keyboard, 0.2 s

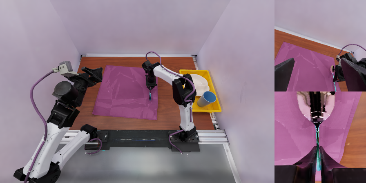R 107 812 474, 4 99 17, 100 -3 -5, 5. L -223 471 374, 8 -1 100, 87 -49 -8, 87. Camera 853, 0 88 48, 100 0 0

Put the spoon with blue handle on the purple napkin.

R> a1 f6 x5
